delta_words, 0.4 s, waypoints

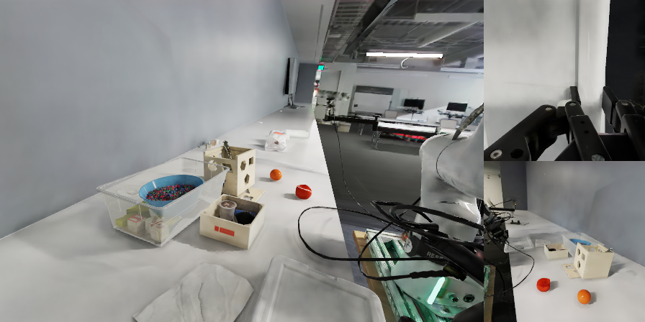R 221 340 192, -43 88 19, 83 47 -29, 28. Camera 362, 2 29 96, 100 -8 0

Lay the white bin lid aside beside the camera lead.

R left 5 down 3 near 22 tipnear 1 ccw 1 tipleft 2 close 28
